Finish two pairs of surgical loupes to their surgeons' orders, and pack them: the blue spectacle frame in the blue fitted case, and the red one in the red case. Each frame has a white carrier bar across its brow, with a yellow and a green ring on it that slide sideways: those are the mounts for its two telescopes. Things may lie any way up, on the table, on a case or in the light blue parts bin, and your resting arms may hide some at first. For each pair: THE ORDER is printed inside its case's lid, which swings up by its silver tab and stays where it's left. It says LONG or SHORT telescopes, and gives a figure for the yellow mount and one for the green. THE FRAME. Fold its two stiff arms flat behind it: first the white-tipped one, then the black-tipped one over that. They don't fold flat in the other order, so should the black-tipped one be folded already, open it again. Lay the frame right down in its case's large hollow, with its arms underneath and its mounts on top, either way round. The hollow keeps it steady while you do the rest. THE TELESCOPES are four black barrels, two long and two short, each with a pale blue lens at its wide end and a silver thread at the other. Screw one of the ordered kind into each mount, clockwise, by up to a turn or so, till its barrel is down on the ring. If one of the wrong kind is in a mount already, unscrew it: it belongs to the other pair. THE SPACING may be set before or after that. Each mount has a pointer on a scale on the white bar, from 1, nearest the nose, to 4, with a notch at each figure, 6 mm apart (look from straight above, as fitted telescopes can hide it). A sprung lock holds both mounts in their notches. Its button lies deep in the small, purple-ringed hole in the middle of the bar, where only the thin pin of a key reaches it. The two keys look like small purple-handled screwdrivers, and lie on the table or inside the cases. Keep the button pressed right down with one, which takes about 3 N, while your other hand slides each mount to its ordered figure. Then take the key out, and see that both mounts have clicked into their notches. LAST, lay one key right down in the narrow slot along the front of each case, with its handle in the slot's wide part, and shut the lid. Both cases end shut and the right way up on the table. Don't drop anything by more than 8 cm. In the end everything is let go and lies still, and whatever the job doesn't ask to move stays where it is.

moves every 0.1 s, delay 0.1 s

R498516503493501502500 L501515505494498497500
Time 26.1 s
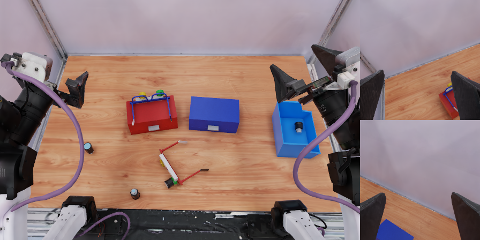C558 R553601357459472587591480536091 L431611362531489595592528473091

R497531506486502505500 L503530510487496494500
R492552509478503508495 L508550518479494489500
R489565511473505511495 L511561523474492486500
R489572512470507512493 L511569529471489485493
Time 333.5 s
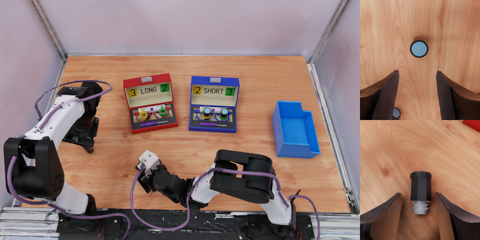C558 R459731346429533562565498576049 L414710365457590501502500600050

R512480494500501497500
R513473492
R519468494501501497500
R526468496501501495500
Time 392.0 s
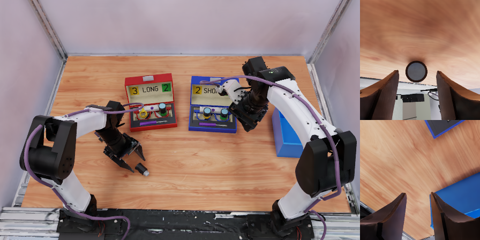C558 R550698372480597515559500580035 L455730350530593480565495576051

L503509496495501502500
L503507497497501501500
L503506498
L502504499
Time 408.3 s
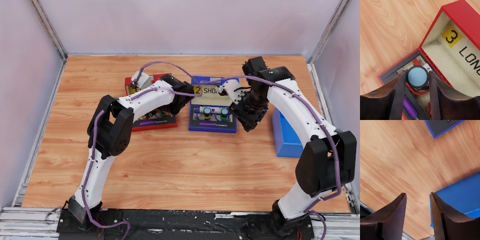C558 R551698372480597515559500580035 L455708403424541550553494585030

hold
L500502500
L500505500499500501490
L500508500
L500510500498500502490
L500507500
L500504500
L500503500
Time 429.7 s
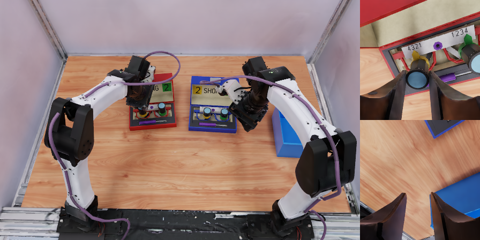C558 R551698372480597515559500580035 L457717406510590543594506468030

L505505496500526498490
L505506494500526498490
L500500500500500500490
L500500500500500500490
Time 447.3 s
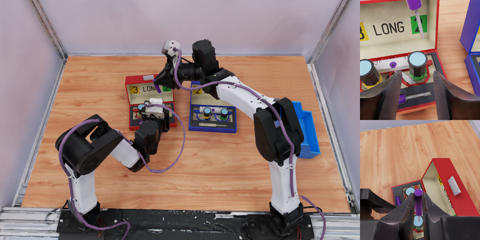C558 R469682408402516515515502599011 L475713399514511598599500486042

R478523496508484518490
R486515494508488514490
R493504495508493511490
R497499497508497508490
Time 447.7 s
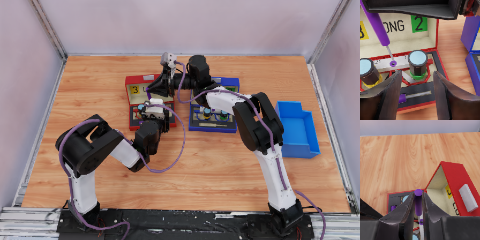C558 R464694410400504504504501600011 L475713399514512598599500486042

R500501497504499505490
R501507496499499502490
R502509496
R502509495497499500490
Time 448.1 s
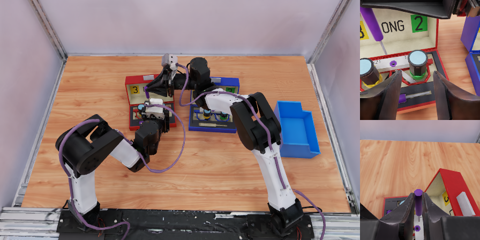C558 R463693410400500503503497600011 L475713399514512598599500486042

R502508495
R501506495
R502505495
R502505495
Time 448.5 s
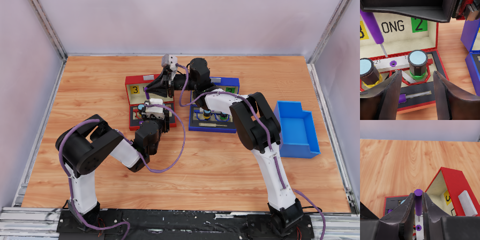C558 R463694410400500503503497600011 L475713399514512598599500486042

R502505496
R501502497
R500499498
hold
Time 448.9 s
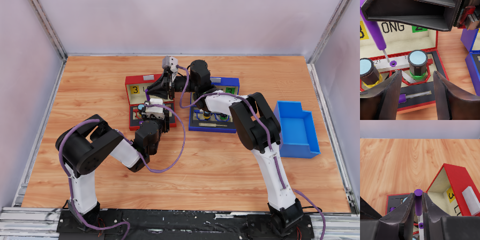C558 R463695409400500503503499600011 L475713399514512598599500486042

hold
hold
hold
hold
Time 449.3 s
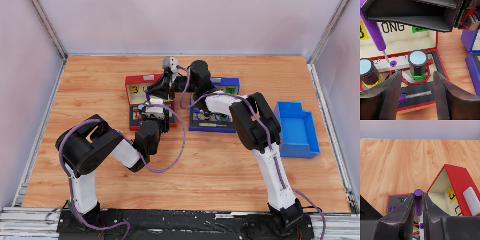C558 R464695409400500502502499600011 L475713399514512598599500486042

R502500503
R504501505500501500490
R504502506
R504504507499502499490
R505505508
R505505508
R504505507
R502505506
R501505505
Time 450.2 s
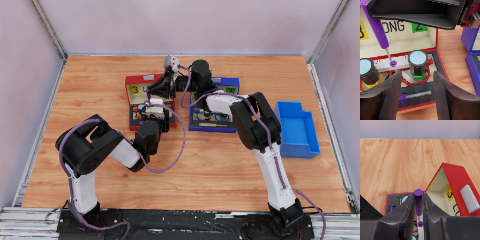C558 R464695409400500503503499600011 L475713399514512598599500486042

R501505504
R501502504
R500497503
R500495502
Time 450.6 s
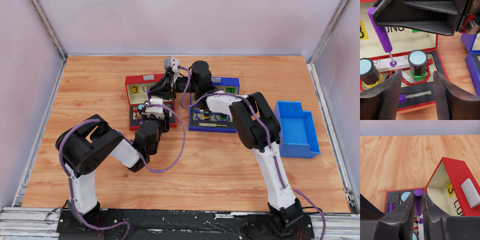C558 R465698410400502503504501600011 L475713399514512598599500486042

R499494502
R499495501
R499495501
R500497501
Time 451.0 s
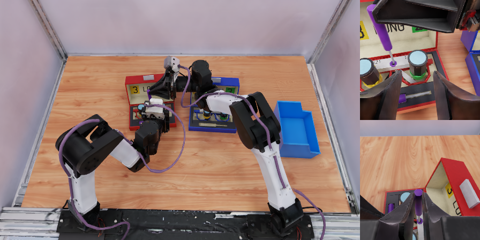C558 R465697410400501503504501600011 L475713399514512598599500486042

R500498500
R500498500
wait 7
R498498498
R496498497
R496498497
R497498497
R498498497
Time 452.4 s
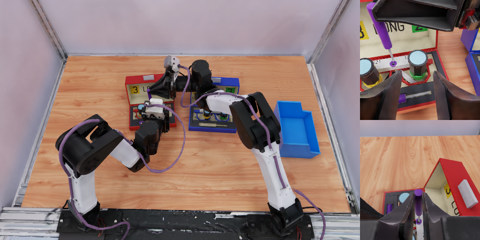C558 R465697411400501505505501600011 L475713399514512598599500486042

R498498497
R498498497
R498498497
R498498497
R498498497
R498498497
R498498497
R499499497
R499499497
R499499498
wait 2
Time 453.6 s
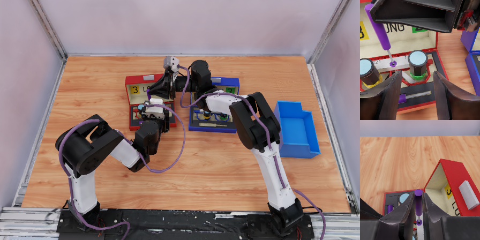C558 R464697410400501504504501600011 L475713399514512598599500486042

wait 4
R501498500
R501498500
R500498500
R500498500
hold
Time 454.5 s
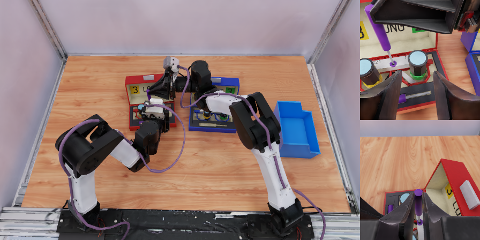C558 R464697410400501504504500600011 L475713399514512598599500486042

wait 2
R500501501
R500502501
R500503501
R500504501
R500505502
R500507502
R500508502499499499490
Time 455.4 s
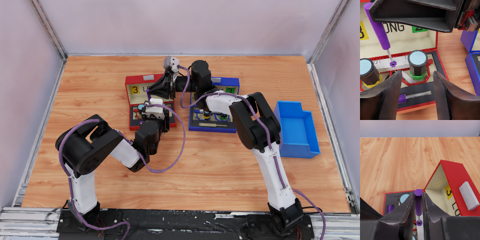C558 R464697410400501504504500600011 L475713399514512598599500486042

R500510502
R500510502
R500510502
R500510502
R500510502
R500510502
R500509502
R500509502
R500508502
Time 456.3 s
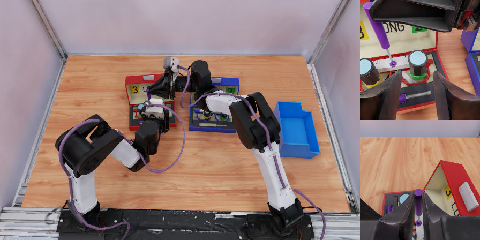C558 R464698410400501504504499600011 L475713399514512598599500486042

R501506501
R501503501
hold
hold
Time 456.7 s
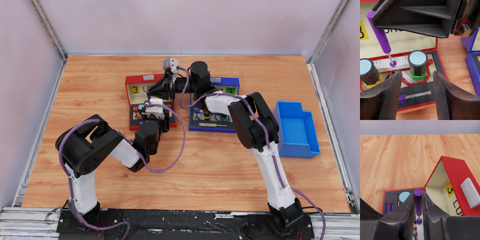C558 R464699410400502504504501600011 L475713399514512598599500486042

hold
hold
R500501500
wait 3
R500507500
R500509500
R500510500
R500508500
R500510500
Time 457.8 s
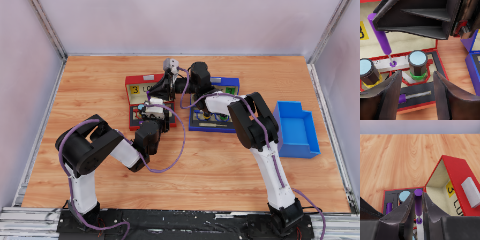C558 R464700410400501503503500600011 L475713399514512598599500486042

R501510501
R501511501
R501511501
R500511501
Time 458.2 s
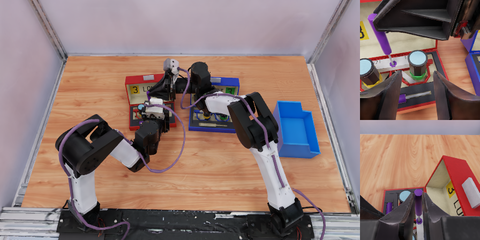C558 R464700410400501502502499600011 L475713399514512598599500486042

R500512501
R501513502
R501513501
R501512501498502499490
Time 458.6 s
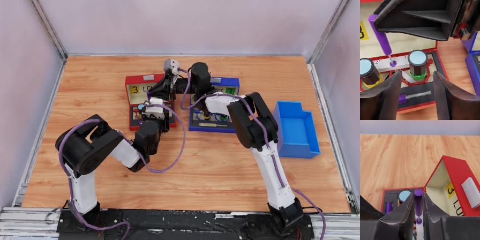C558 R464700410400500502502499600011 L475713399514512598599500486042

R501511501497502499490
R501511501497502499490
R501512501497502499490
R501512501497502499490
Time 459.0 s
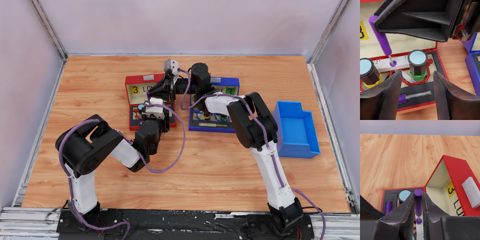C558 R464701410400500502502499600011 L475713399514512598599500486042

R501512501497502499490
R501512501497502498490
R501511501497502498490
R501511501497502498490
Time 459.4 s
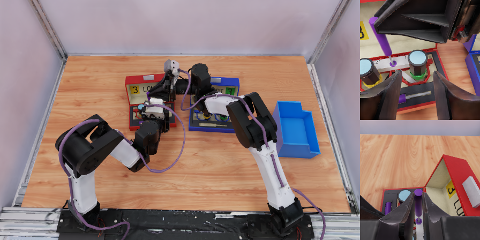C558 R464701410400500502502499600011 L475713399514512598599500486042

R501511501498502498490
R501511501497502498490
R501511501497502498490
R501511501497502498490 L499501506500499499500
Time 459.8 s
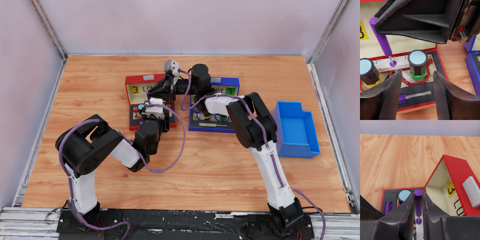C558 R464701410400499502502498600011 L475713399514512598599500486042

R501511501497502498490 L499502511500498499500
R501511501497502498490 L499502511
R501511501497502498490 L500506512500498500500
R501511501497502498490 L499512510
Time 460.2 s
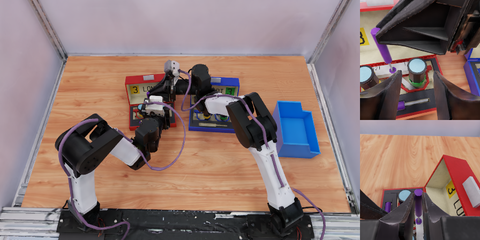C558 R464701410400499502502498600011 L475710402513509599599498487042

R501511501497502498490 L500515511498498502500
R501511502496502498490 L499513509498498502500
R501511502496502498490 L500511509498498501500
R501511502496502497490 L499512509498498501500
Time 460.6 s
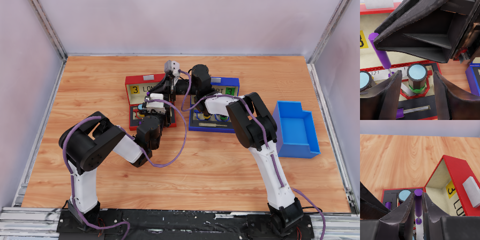C558 R464701410400499502502498600011 L476711405512508599599498488042

R501511501496502497490 L499514510498498502500
R501511501496502497490 L498516508497498502500
R501512501496502497490 L498515505497499502500
R501512502497502497490 L498513502497499502500
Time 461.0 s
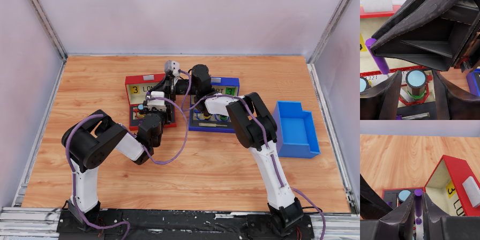C558 R464701410400499502502498600011 L476711407511508599599498489042

R501512501496502497490 L498512502497499502500
R501512501496502497490 L499513501497499502500
R501512501496502497490 L499513501497499502500
R501512501497502497490 L499513501497500502500
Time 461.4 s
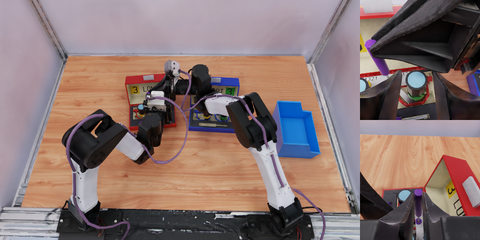C558 R464701410400499502502498600011 L476712407511509599599498490042

R501512501496502497490 L498510500
R501512501496502497490 L498505500
R501512501496502497490 L499502500
R501512502497502497490 L500502499
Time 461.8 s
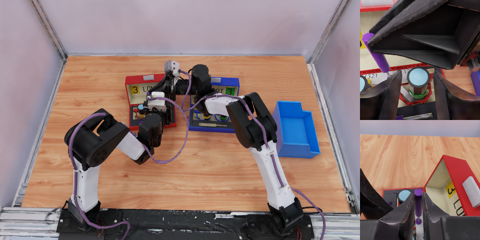C558 R464701410400499502502498600011 L476714407510511599600499490042

R501512501496502497490
R501512501496502497490
R501512501496502497490
R501512501496502497490 L497500499
R501512501497502497490 L495500499500499500500
R501512501496502497490 L492500498
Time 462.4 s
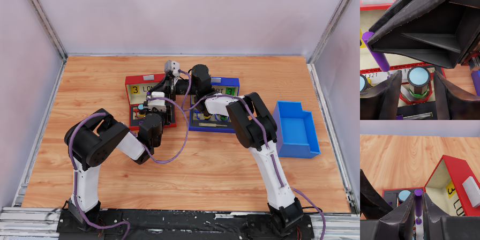C558 R464701410400499502502498600011 L475714407510511599600499491042

R501512501496502497490 L491501497500498501500
R501512501496502497490 L489501496
R501513501497502497490 L488501495499498501500
R501513501496502497490 L489500495
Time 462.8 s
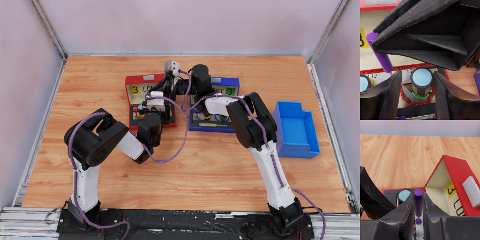C558 R464701410400499502502498600011 L474715408509511599600499491042

R501512501496502497490 L491499495
R501513501496502497490 L493498495
R501513501496502497490 L493497495
R501513501496502497490 L494497496
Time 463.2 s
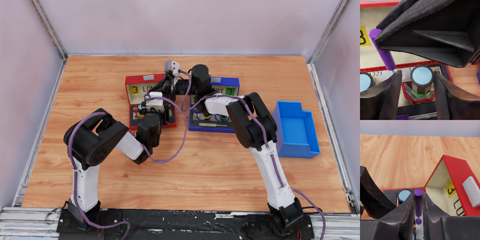C558 R464701410400499502502498600011 L473716407508512599600499492042

R501512501497502497490 L494497496
R501513501496502497490 L495496497
R501513501496502497490 L496497498
R501513501496502497490 L498497499
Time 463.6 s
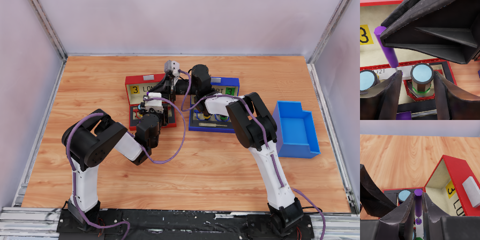C558 R464701410400499502502498600011 L472715406508512599600500492042

R501513501497502497490 L499498500
R501513501497502497490
R501513501496502497490
R501513501496502497490 L498499500
R501513501497502497490 L497499500
R501513501497502497490 L497499500
R501513501496502497490 L498499500
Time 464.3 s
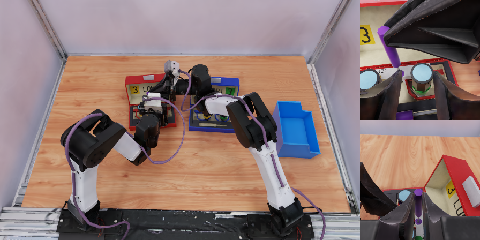C558 R464701410400499502502498600011 L472715406508512599600500492042

R501513501496502497490
R501513501497502497490
R501513501497502497490
R501513501496502497490
R501513501496502497490
R501513501497502497490
R501513501497502497490
R501513501496502497490
R501513501496502497490
R501513501497502497490
R501513501496502497490 L503499500501500500512
R501513501497502497490 L506499500501501500512
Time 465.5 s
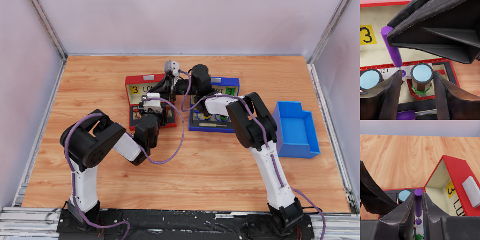C558 R464701410400499502502498600011 L471715406507512599600499493049

R501513501497502497490 L507500500500502500509
R501513501496502497490 L509501500
R501513501496502497490 L507502500
R501513501497502497490 L507502500
R501513501497501497490 L507501498
R501513501496502497490 L506500495
R501513501496502497490 L506499493
R501513501497502497490 L506499491500503501500
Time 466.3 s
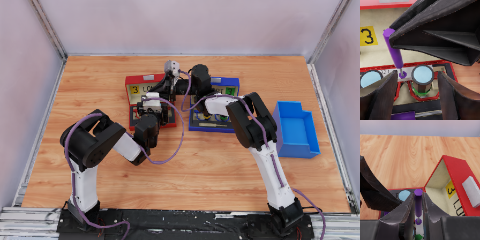C558 R464701410400499502502498600011 L471714406507511599600499493054

R501513501496501497490 L506498488500504501500
R501513501496501497490 L506499488499504501500
R501512501497502497490 L506498490499504501500
R501512501497502497490 L508497491500504500500
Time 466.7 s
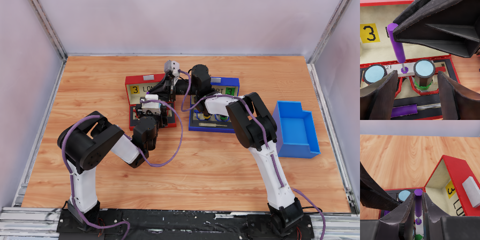C558 R464701410400499502502498600011 L470713403508510599600499492054

R501513501496502497490 L508499490499504501500
R501513501496501497490 L508502487499505501500
R501512501496501497490 L508500487499505501500
R501512501497501497490 L507500491499504501500
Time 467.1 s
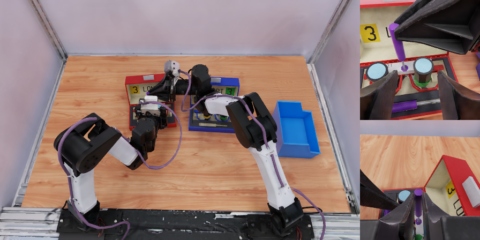C558 R464701410400499502502498600011 L470713401509511599600499491054

R501512501497501497490 L508500495500503500500
R501513501496502497490 L508501496499503501500
R501512501497502497490 L508503496499503501500
R501513501497501497490 L508503496499503501500
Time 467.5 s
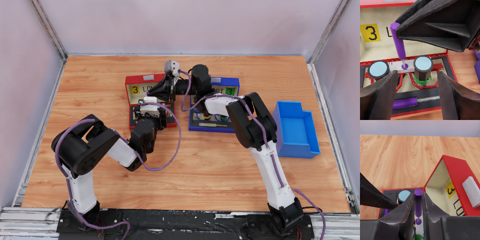C558 R464701410400499502502498600011 L470712400509510599600498491054

R501512501496501497490 L508503497499503501500
R501512501497502497490 L507503497499503501500
R501512501497501497490 L504503498
R501512501497501497490 L502503499
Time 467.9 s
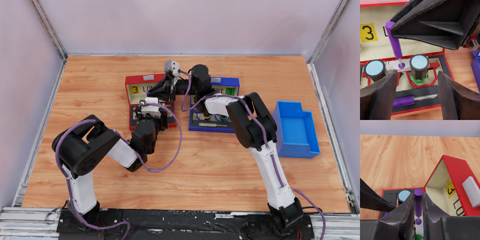C558 R464701410400499502502498600011 L472712400511510599599498489054

R501512501496501497490 L501503500
R501512501497502497490 L501503500
R501512501497502497490 L501503500
R501512501496501497490 L501503500
R501512501496501497490 L500503500
R501512501497501497490 L500503500
R501512501497501497490 L500502500
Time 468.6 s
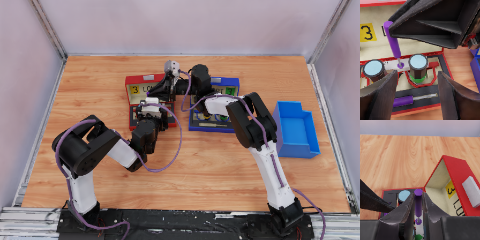C558 R464701410400499502502498600011 L472712400512511599599499488054

R501512501497501497490
R501512501497501497490
R501512501497501497490
R502506500497501498490
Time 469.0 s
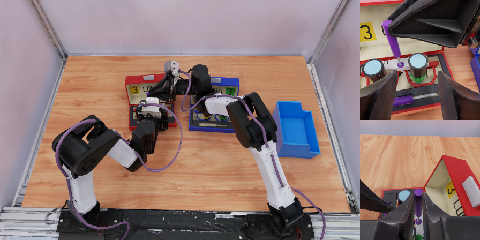C558 R464701410400499502502497600011 L472712400512511599599499488054

R502500499498501499490
R503494498499501499490
R503487497500501500490
R503482497501501500490
R504476496
R503476496
